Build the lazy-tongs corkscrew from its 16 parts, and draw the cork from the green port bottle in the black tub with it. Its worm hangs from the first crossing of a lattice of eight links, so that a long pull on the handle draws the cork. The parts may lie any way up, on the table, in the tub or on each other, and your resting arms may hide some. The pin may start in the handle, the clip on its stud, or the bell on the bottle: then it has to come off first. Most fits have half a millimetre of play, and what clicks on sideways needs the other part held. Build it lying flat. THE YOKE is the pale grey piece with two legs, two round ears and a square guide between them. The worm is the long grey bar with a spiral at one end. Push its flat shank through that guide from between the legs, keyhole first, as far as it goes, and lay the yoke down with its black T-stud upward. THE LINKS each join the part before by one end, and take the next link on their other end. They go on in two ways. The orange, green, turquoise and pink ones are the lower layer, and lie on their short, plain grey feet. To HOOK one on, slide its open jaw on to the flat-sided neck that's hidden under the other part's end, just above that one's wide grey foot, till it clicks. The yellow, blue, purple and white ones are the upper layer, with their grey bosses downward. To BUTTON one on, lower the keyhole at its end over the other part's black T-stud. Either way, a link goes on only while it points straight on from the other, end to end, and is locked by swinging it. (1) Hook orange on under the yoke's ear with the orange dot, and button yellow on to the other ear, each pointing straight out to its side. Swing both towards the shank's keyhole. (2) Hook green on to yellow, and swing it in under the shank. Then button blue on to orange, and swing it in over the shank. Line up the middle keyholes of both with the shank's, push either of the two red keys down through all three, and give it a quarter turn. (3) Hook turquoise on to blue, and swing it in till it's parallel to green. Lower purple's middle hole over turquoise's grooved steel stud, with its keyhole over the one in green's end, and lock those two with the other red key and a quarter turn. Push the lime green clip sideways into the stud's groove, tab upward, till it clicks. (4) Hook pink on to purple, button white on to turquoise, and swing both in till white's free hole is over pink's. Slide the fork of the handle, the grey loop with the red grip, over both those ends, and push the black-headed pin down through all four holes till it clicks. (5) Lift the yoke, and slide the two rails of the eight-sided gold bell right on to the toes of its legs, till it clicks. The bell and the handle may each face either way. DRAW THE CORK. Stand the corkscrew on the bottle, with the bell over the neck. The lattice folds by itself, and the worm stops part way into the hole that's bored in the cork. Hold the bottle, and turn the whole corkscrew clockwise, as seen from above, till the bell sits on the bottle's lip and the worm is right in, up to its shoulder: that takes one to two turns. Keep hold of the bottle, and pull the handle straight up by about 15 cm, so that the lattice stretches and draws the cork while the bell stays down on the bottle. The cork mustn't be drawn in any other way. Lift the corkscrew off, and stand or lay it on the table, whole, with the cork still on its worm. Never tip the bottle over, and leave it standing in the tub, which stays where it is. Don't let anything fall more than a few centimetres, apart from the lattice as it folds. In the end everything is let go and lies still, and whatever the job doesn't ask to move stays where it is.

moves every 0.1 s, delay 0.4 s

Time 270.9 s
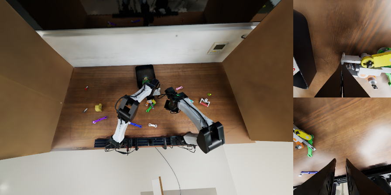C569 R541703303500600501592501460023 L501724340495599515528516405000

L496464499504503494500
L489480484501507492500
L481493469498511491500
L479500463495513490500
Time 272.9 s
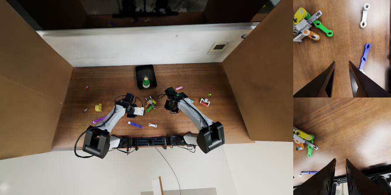C569 R541703303500600501592501460023 L475710295533594498489502401032

L497506474497511490500
L499504477497510491500
L500502483498508492500
L504504489499506493500
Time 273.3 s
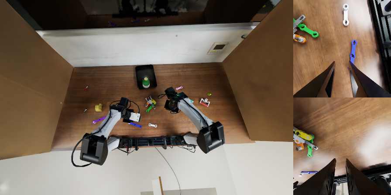C569 R541703303500600501592501460023 L471711286540591492478501402032

L506505493499504494500
L508506494498503495500
L509506495498503495500
L508507494497502496500
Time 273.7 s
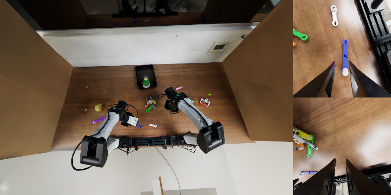C569 R541703303500600501592501460023 L470713280543589487470501404032

L509508493496502496500
L508507494496501496500
L506505494496500496500
L505503494495500497500
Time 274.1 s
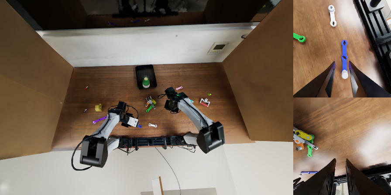C569 R541703303500600501592501460023 L470715279544589488469502405032

L505502495495500497500
L505501496496500497500
L504501496496500497500
L504501497497500497500
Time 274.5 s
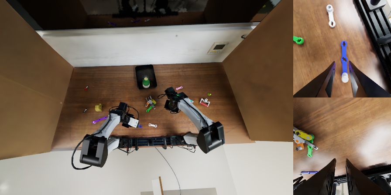C569 R541703303500600501592501460023 L471717278545589488467503406032

L503500498498500498500
hold
hold
hold
